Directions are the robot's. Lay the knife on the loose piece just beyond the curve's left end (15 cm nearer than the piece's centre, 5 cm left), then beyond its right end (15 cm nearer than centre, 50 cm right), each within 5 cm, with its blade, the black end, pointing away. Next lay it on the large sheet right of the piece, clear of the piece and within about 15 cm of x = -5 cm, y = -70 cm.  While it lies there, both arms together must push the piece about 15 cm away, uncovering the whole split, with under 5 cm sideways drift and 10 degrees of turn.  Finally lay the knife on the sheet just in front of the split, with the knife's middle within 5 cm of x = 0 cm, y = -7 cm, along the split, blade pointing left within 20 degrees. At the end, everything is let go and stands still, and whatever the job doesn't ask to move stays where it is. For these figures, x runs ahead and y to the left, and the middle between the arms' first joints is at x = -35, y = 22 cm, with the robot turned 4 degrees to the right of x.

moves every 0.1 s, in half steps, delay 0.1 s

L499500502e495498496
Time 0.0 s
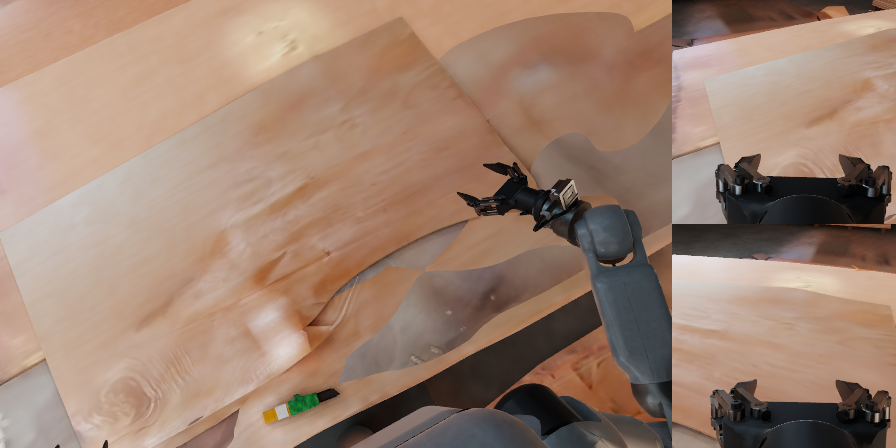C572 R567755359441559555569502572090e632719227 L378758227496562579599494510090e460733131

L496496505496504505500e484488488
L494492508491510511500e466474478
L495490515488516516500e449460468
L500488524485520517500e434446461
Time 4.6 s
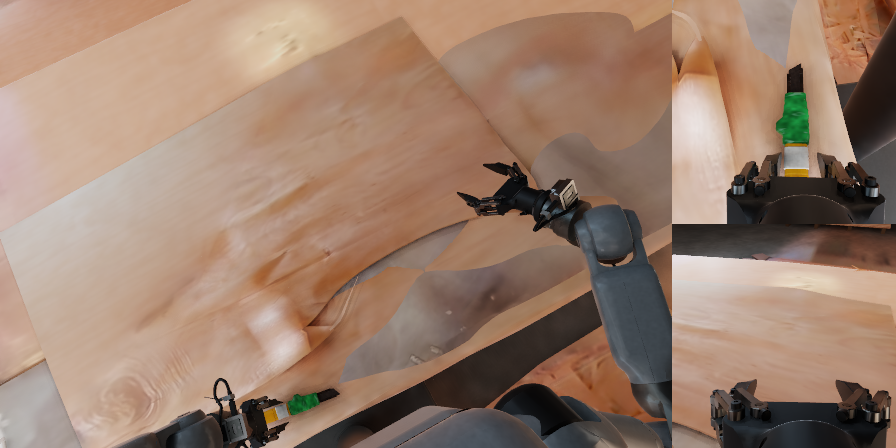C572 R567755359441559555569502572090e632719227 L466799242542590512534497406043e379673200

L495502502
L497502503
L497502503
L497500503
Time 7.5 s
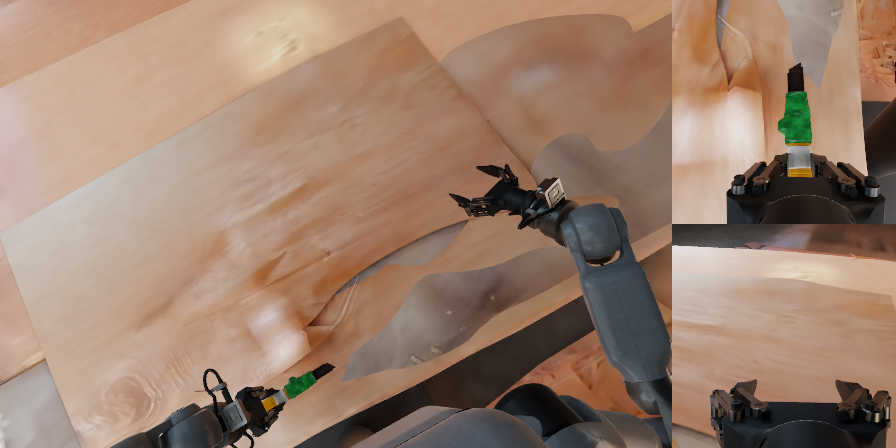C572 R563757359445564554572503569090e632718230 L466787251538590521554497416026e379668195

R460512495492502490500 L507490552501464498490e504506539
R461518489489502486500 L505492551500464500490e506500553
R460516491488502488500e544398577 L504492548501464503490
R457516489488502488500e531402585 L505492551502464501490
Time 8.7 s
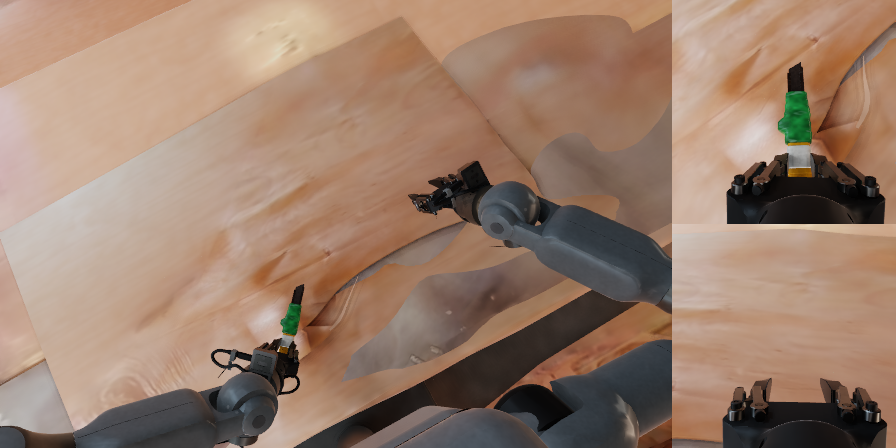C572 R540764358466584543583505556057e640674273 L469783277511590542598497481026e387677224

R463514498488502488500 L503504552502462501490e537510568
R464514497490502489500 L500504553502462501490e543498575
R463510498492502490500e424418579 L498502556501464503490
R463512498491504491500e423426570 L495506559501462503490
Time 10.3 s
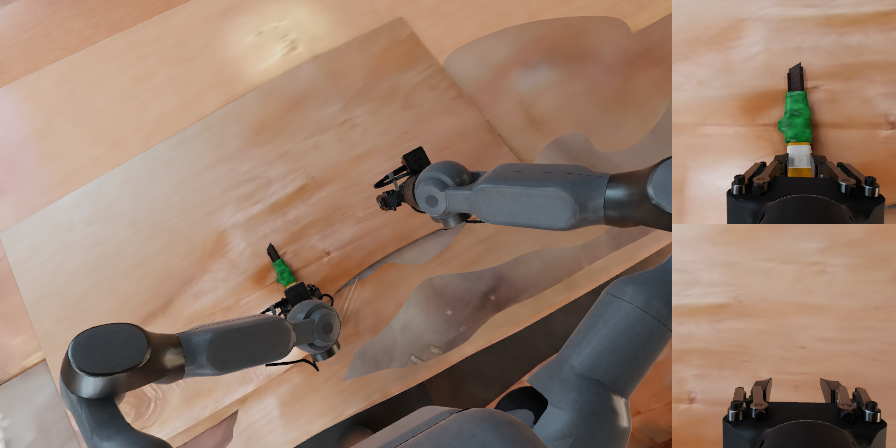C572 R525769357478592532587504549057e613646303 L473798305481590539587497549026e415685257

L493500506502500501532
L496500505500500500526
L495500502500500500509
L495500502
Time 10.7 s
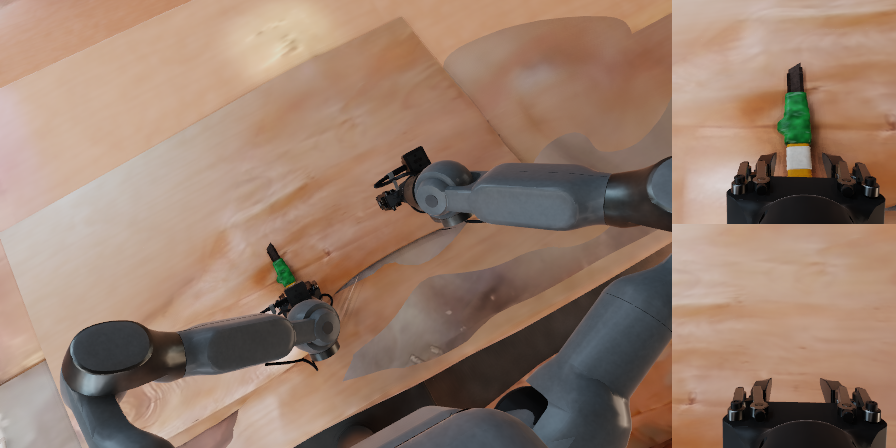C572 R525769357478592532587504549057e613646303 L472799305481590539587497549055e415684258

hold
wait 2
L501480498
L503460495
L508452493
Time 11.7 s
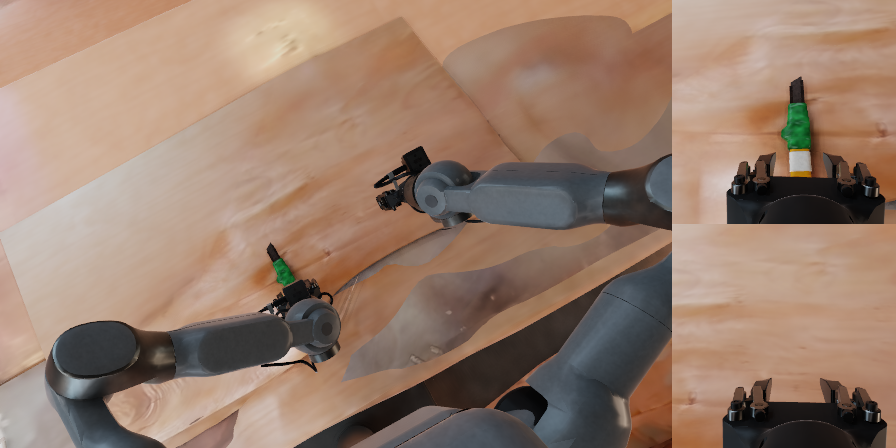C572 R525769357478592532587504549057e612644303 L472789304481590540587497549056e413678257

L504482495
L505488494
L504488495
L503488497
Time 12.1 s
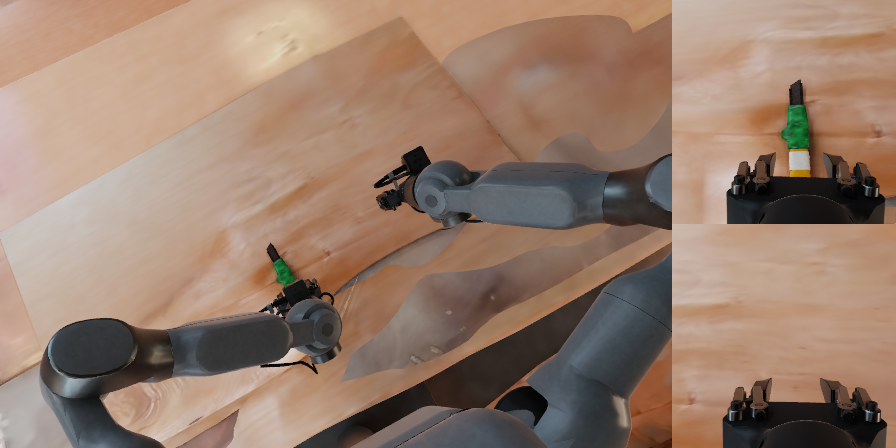C572 R525769357478592532587504549057e612644303 L473786304481590540587497549056e414674258

L502488496
L503490495
L503494495
L503496497
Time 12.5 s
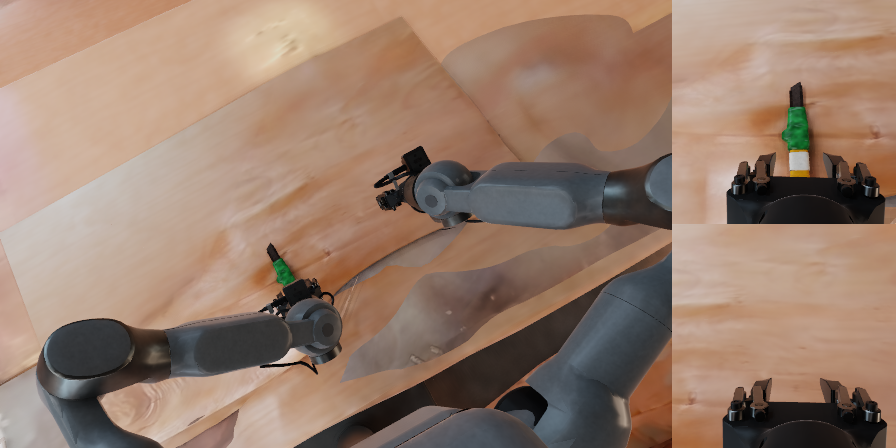C572 R525769357478592532587504549057e611644303 L473784303481590540587497549056e413673258

hold
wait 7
L487502494501502503500e495496496
L452508480499510506500e477480483
L409516454499518513500e453462463
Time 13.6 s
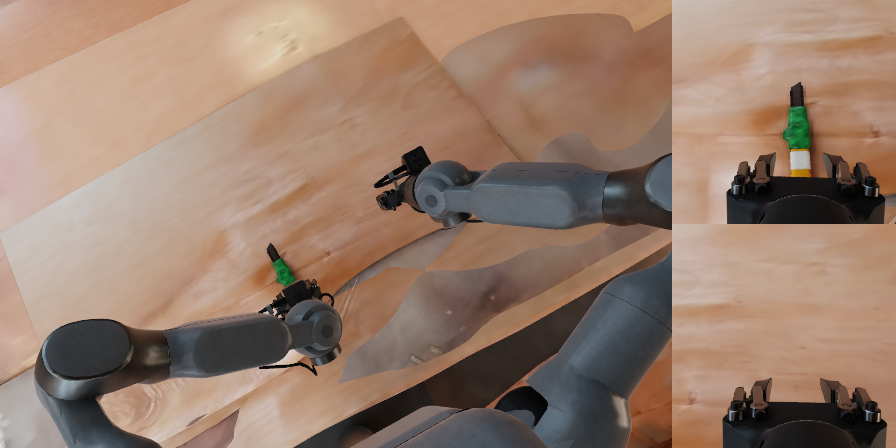C572 R525769357478592532587504549057e611644303 L472784302481589540588498547056e412672256

L376520421494526517500e437446445
L369524378485530513500e429436425
L378522340479528508500e424430408
L405518309474526499500e429434397
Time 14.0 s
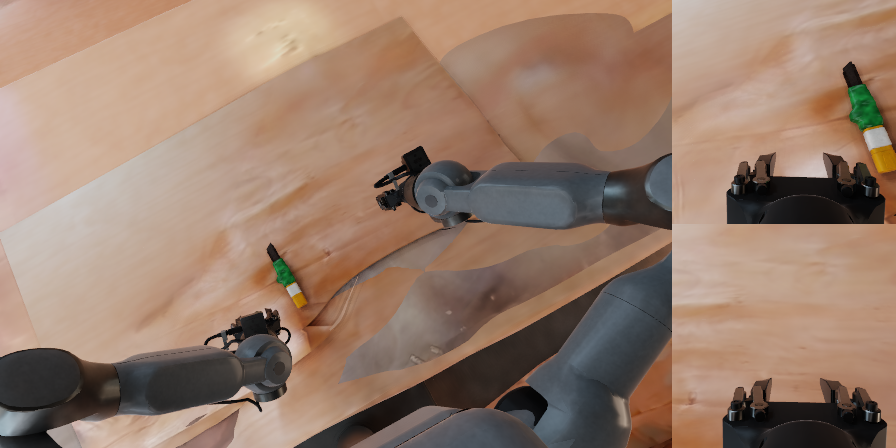C572 R525769357478592532587504549057e611644303 L447787286480590539595508531056e400661244

L447510290471522491500e438442390
L486500296472516485500e450452393
L521492320474512479500e462464405
L535486362481508480500e473474424
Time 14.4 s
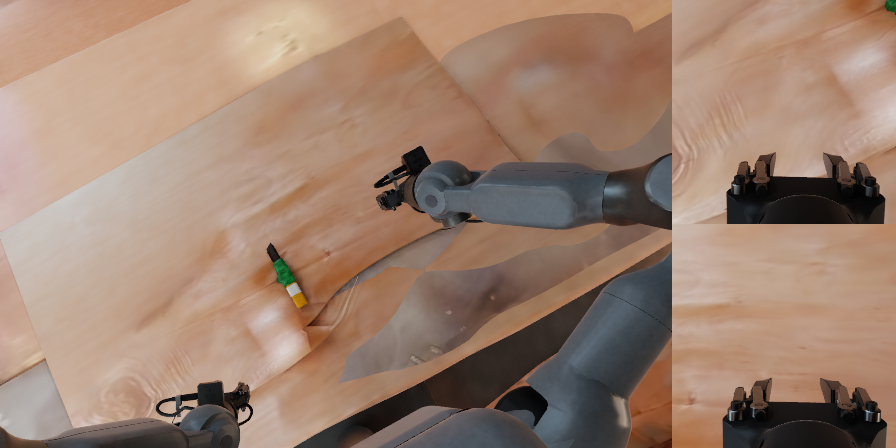C572 R525769357478592532587504549057e611644303 L438788247491597524599505515056e388651224

L528488416489504486500e485486451
L514494465496500494500e496494480
L503498493
hold
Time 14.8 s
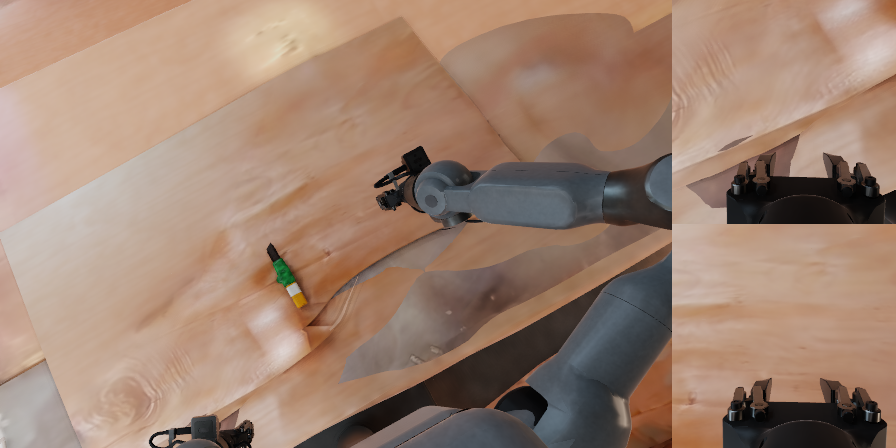C572 R525769357478592532587504549057e611644303 L442786233500598518599498513056e385648215

hold
hold
R496502500501500498500e490500507
R480508504510496493500e470500522
R457516502518492489500e442508539
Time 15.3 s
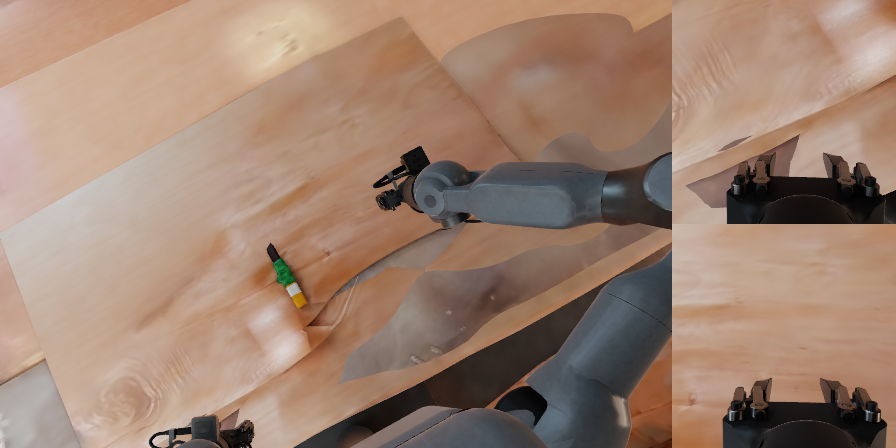C572 R524769358479592533587502549057e609644305 L442786233500598518599498513056e385648215

R425526481524488487500e415520555
R394536453527486490500e392538567
R367544412523484497500e374560567
R354552369515486505500e366584561
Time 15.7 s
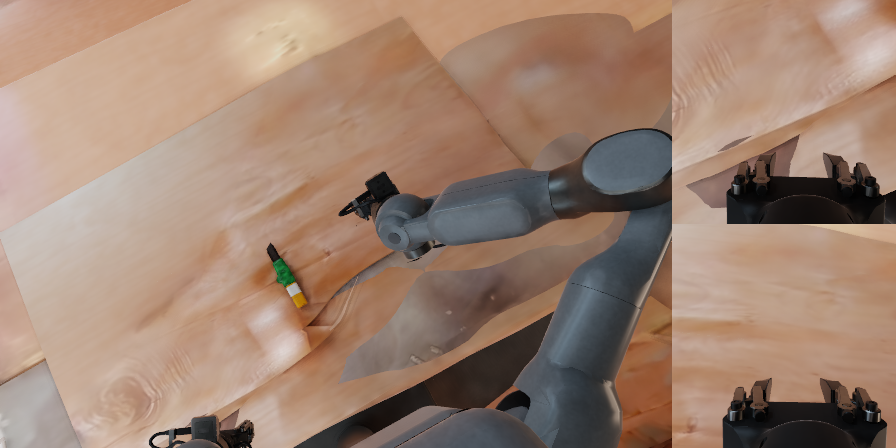C572 R509772357482585550585487551057e593649314 L442786233500598518599498513056e385648215

R356556330506490511500e364604547
R369554301494496517500e371618531
R393548292485500517500e384620513
R420536307482502516500e404610498
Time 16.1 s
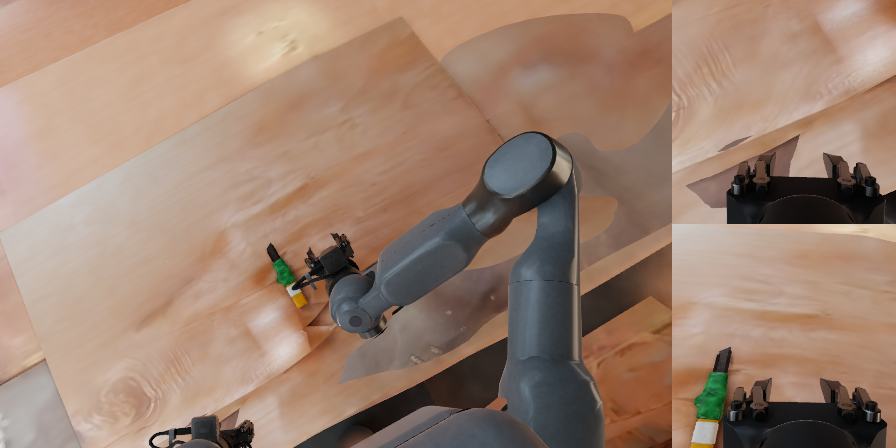C572 R484780327474580555585492552057e569668323 L442786233500598518599498513056e385648215

R446526341483504514500e427590491
R470516394488502508500e456558491
R489508448493500501500e483528494
R496500485
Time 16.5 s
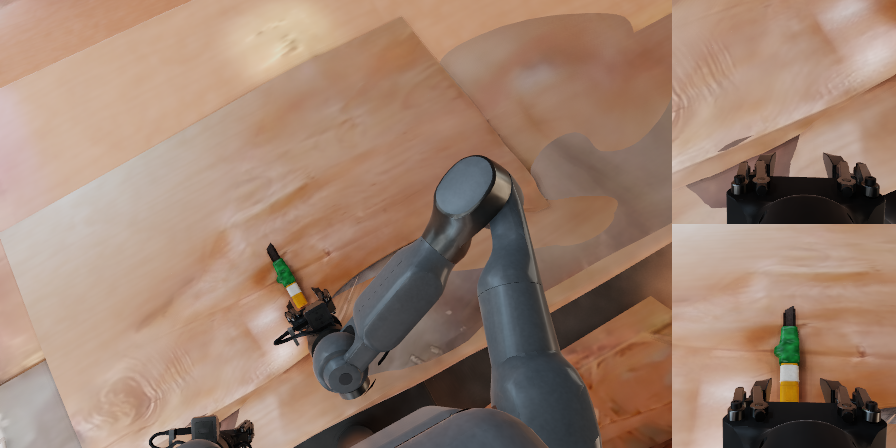C572 R475784302469582548587503549057e556683322 L442786233500598518599498513056e385648215

hold
hold
hold
R494526513
R489546524500502500500
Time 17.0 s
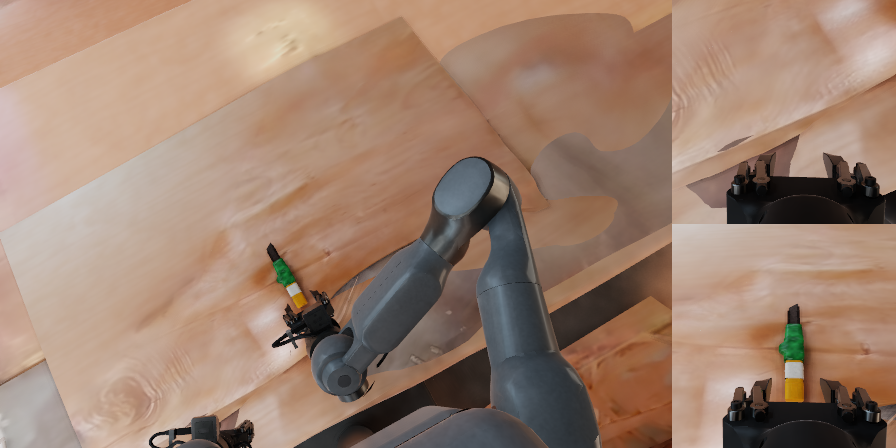C572 R474784301469583547587504550057e556684322 L442786233500598518599498513056e385648215

R488552530
R491542520
R491534516e487506499
R492528512e486504498
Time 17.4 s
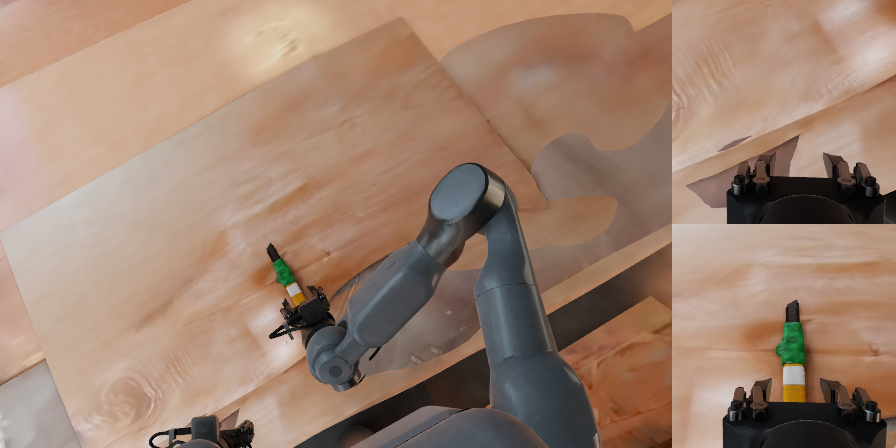C572 R472793306470583547587504549057e555687321 L442786233500598518599498513056e385648215

R495522511
R496518509
R497516505
R496514505
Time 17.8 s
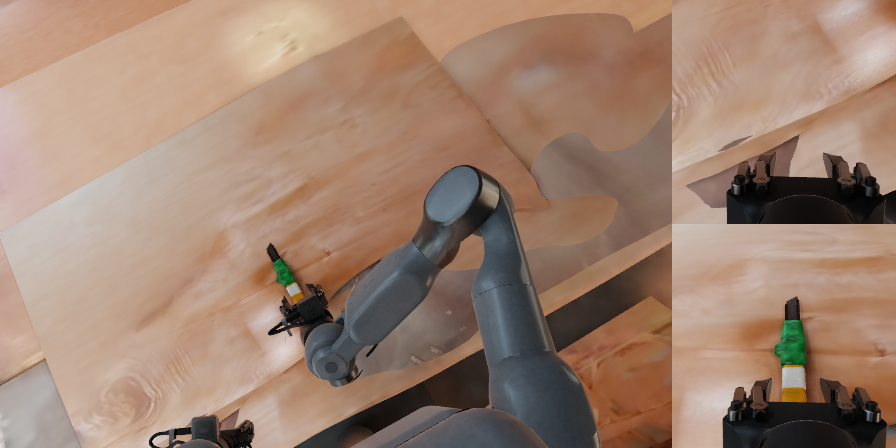C572 R471797308470583548587504548057e554688320 L442786233500598518599498513056e385648215

R496514505
R496514505
R496512505
R497508503
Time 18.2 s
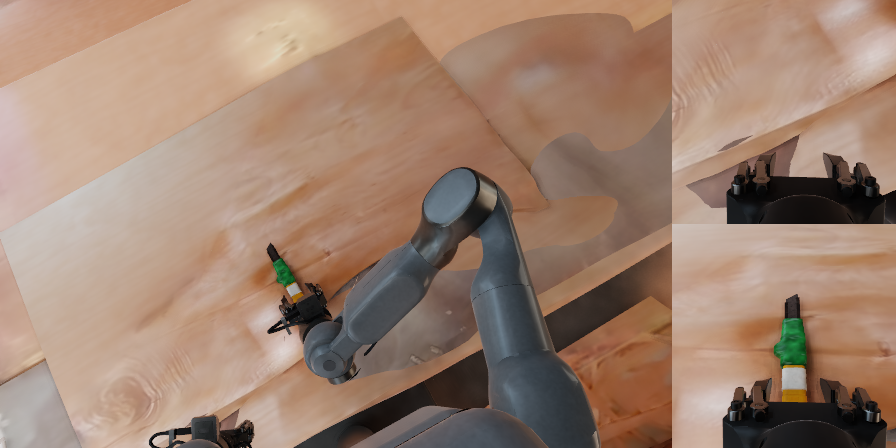C572 R470799309470583548587504548057e554690320 L442786233500598518599498513056e385648215

hold
hold
hold
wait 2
R500500500500500500460
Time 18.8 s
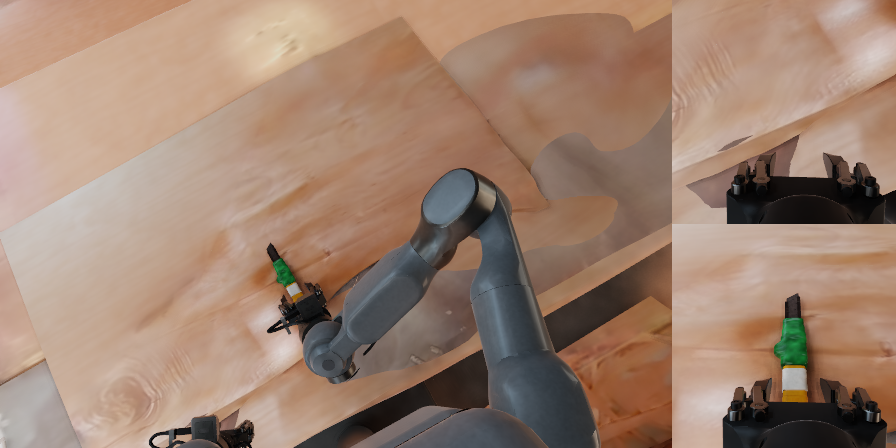C572 R470800309470583548587504549057e553690320 L442786233500598518599498513056e385648215

R500500500500500500460
R500500500500500500464
R500500500500500500483
R500500500500502500485
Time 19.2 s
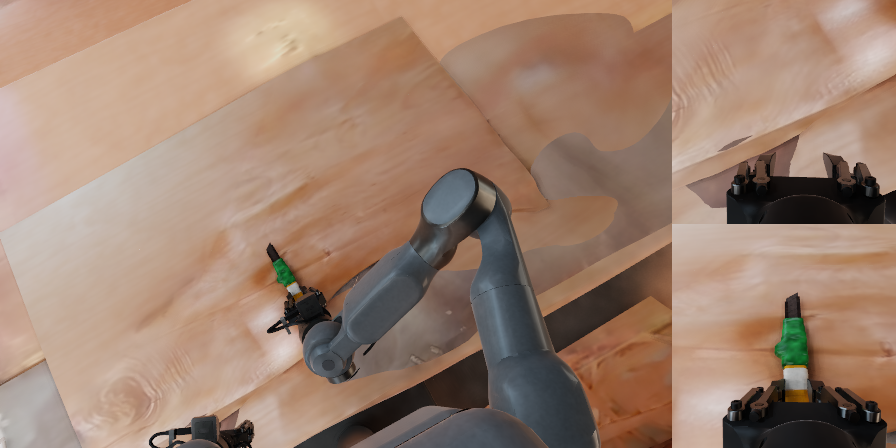C572 R470800309470583548587504549026e553690320 L442786233500598518599498513056e385648215

R500500500500502500485
R500500500500500500485
R500486500
R500474500
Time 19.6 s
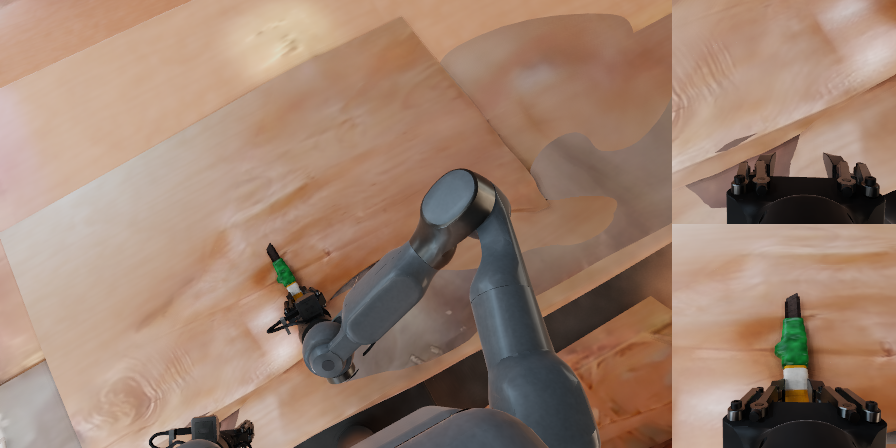C572 R470800309470583548587504548026e553690320 L442786233500598518599498513056e385648215

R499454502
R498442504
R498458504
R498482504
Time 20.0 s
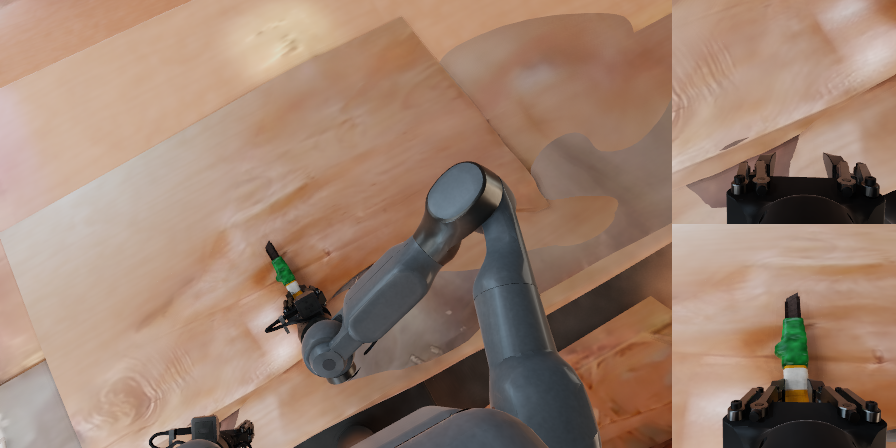C572 R470792308470583547587504549023e554686321 L442786233500598518599498513056e385648215

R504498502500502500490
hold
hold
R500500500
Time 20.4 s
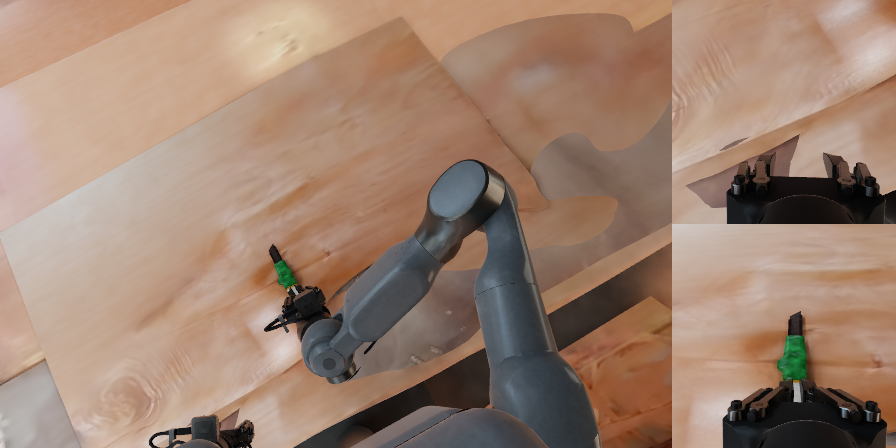C572 R470791309470583548587504548010e555685321 L442786233500598518599498513056e385648215

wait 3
R500506500500500500540
R501512498500500500540
R501520498500500500536
R499526497500500500517
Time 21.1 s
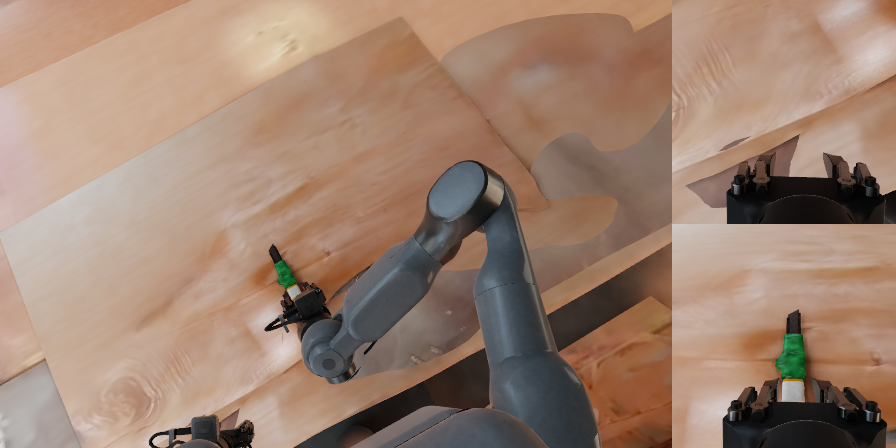C572 R470792309470583548588504548045e554686321 L442786233500598518599498513056e385648215

R499520497500500500507
R499518497
R498516499502502501500
R500518500e486506498
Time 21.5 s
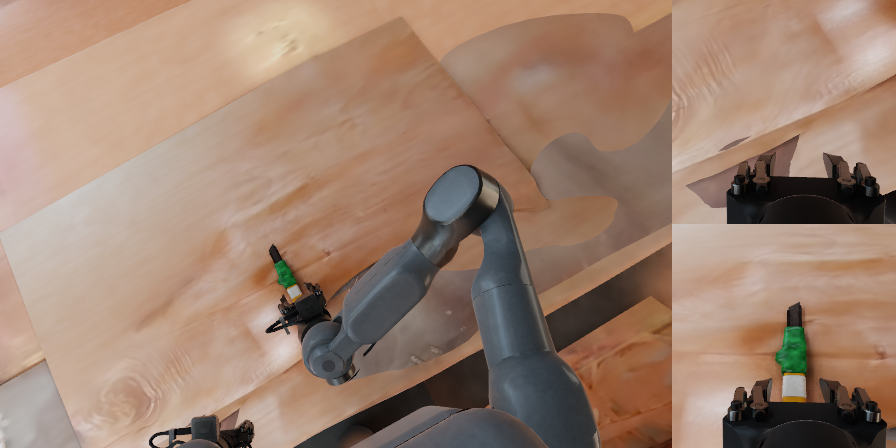C572 R470796308470583548588504547056e553688320 L442786233500598518599498513056e385648215

R499514497
R499514497
R498514499
R500514500
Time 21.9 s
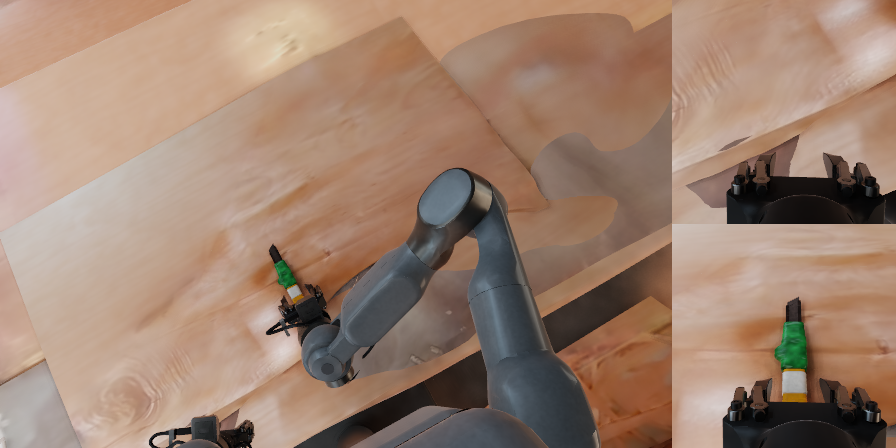C572 R470799308471582549589504546056e552689320 L442786233500598518599498513056e385648215

R500508500
hold
hold
hold
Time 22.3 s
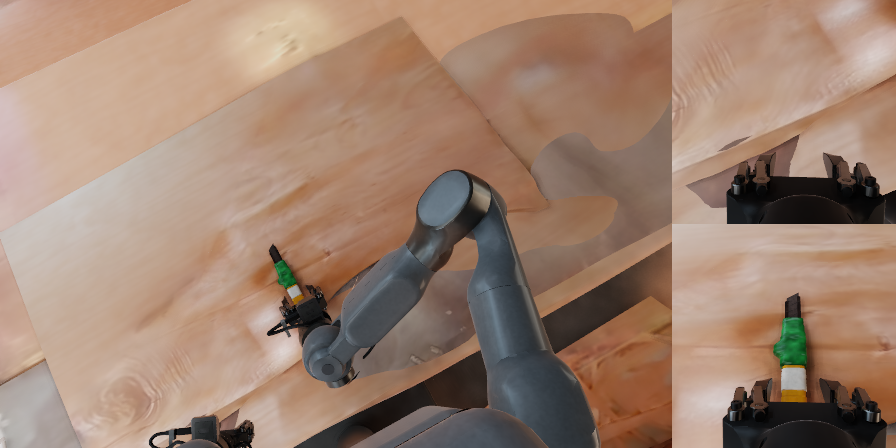C572 R471800308471582549589504546056e551690320 L442786233500598518599498513056e385648215

hold
R497500501500500500460
R497500501500500500460
R498500499500500500464
R500500500500500500484
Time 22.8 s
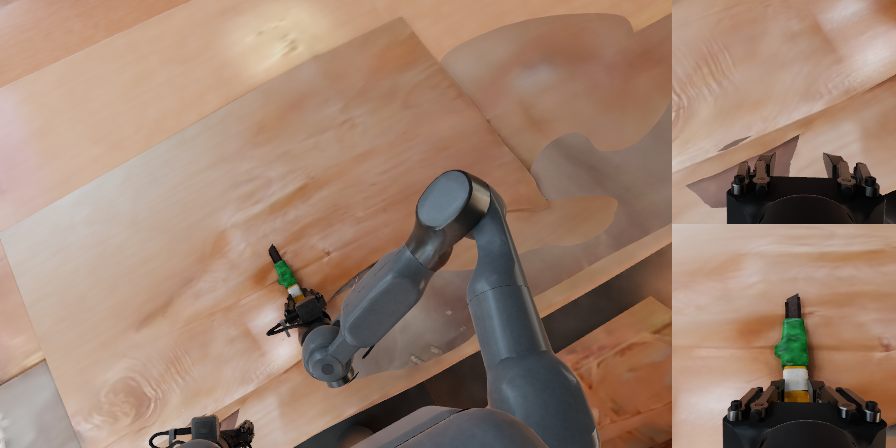C572 R470800308471582549588504547026e551690320 L442786233500598518599498513056e385648215

R500500500500500500485
R500500500500500500485
R500500500500500500485
R500488500
R500474500
R500454500
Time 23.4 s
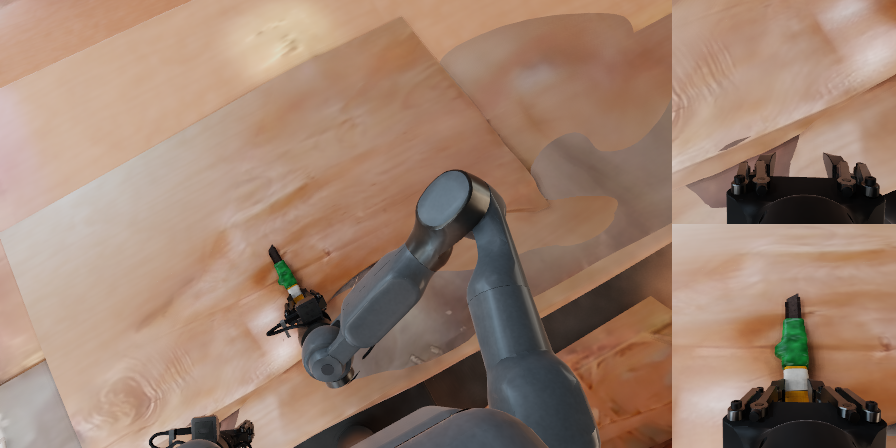C572 R470799308471582549588504547026e551690320 L442786233500598518599498513056e385648215

R498442504
R498460504
R497482505
R501496503
